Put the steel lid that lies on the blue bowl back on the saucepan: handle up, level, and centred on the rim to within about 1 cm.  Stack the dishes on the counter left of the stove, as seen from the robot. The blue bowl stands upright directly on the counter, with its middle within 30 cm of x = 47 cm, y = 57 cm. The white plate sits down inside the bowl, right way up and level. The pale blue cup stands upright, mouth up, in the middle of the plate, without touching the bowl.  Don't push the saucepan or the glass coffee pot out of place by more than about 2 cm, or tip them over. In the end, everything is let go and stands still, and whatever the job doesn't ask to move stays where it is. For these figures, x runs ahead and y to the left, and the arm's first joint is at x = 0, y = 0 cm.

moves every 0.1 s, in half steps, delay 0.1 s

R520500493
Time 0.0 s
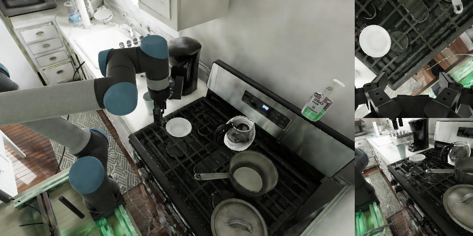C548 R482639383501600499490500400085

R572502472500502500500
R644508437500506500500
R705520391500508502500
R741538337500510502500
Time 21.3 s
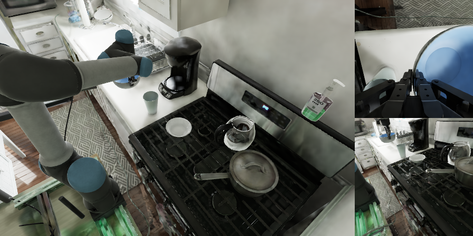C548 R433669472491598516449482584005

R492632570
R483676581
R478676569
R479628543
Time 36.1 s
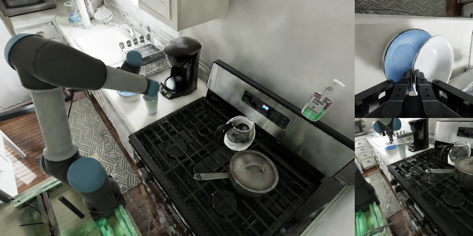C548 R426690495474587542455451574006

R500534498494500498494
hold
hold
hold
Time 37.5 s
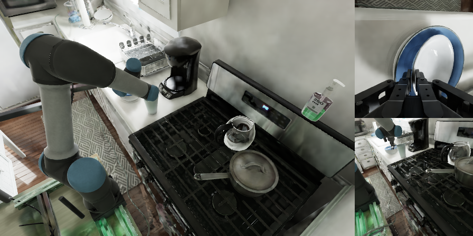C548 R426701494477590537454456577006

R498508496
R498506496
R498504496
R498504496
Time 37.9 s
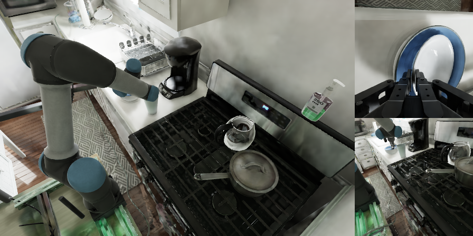C548 R426701494477590537454456577006

R498504496
hold
hold
R500500500500500500514
R500500500500500500508
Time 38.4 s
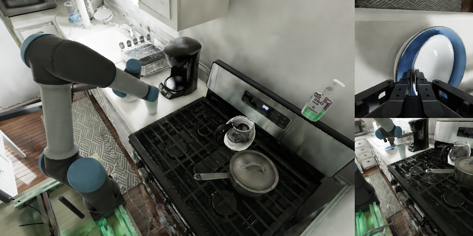C548 R426702494477590537454456577006

R500500500500500500508
hold
hold
hold
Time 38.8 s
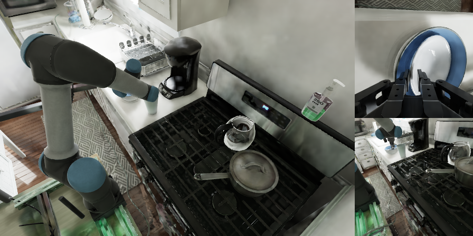C548 R426702494477590537454456577014

hold
R500498500
R507470488
R516442475
R513420479500500498512
R506416492500500498512
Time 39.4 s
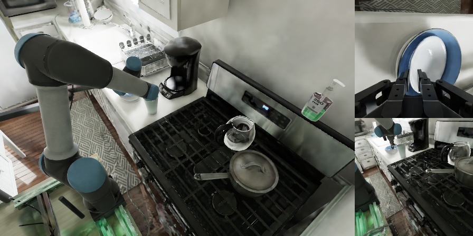C548 R428694491477590537454457577015

R500414502502500500511
R500412502
R500442502
R502470502
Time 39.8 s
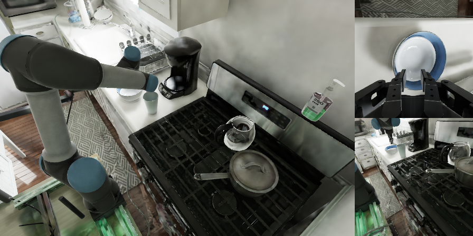C548 R428680491477590537454456577026

R502492502
R502494502
R500494502
R500494502
R500494502
R500496502
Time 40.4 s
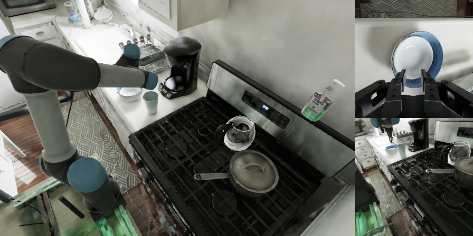C548 R428680491477590537454456577026

hold
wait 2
R527502484494500496500
R590508440485502485500
R660512380471502476500
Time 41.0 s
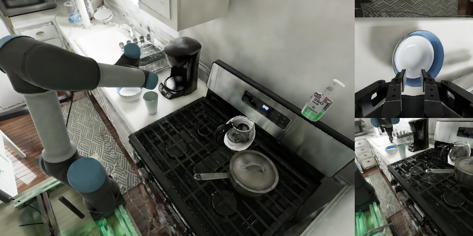C548 R431680489479591536453459578026

R691512334462500474500
R672510322459498479500
R613506365469498488500
R548504431484500495500
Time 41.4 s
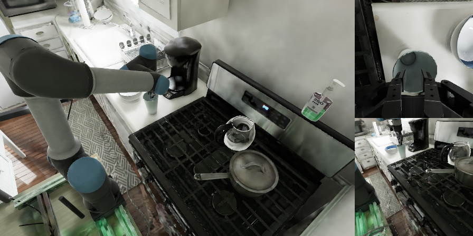C548 R462681462493599515448484584026

R509504481
R498504496
R498504496
R498504496
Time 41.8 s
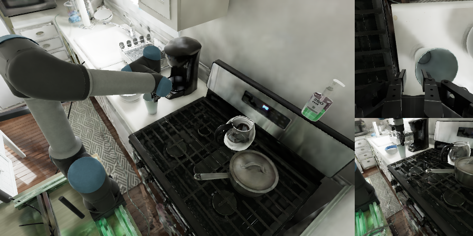C548 R465681457494599510448488585026

R498504498
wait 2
R498520506
R493556516
R489572517
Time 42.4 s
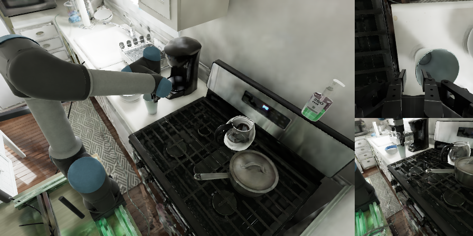C548 R465684457494599510448488585026

R491548511
R496516504
hold
hold
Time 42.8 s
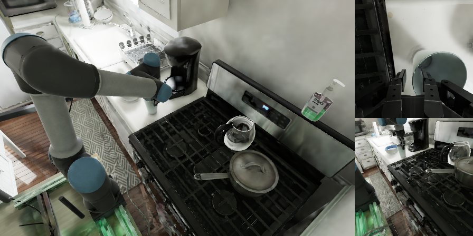C548 R464691459494599510448488585026

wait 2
R500502500500500500474
R500500500500500500474
R500500500500500500475
R500500500500500500490
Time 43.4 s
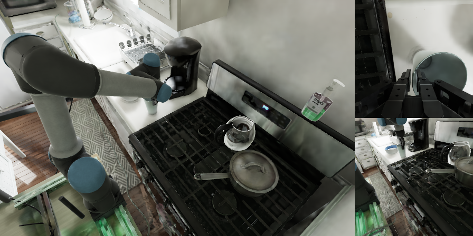C548 R464691459494599510448488585004

hold
hold
R500484500
R500470500
R502444500
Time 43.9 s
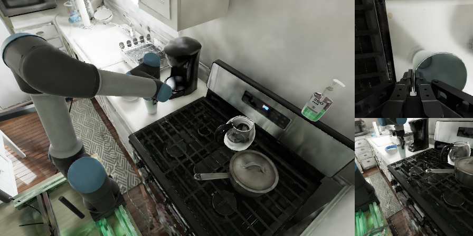C548 R464690459494599510448488585004

R502426502
R502412502
R502412502
R502442500
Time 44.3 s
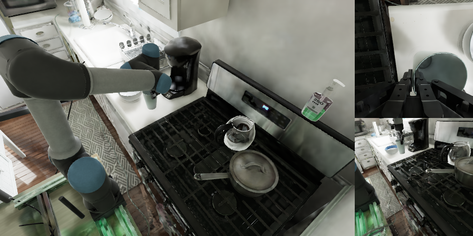C548 R464678459494599510448488585004

R502472502
R500494500
R502494500
R502494500
R502496500
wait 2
R484492525500496500496
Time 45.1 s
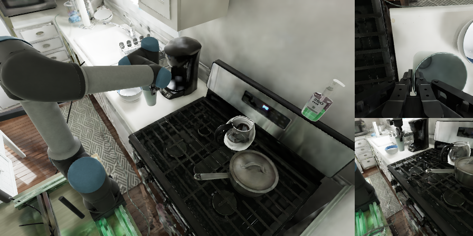C548 R464673459494599510448488585004

R441482584500490500496
R378474655500480500496
R322474689500476500496
R305482676500476502496
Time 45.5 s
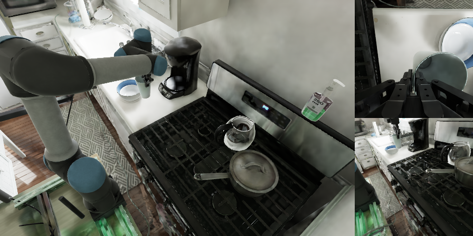C548 R446668481493599510440488579004

R344492618498484502496
R422500553498492500496
R479504513
R500506500
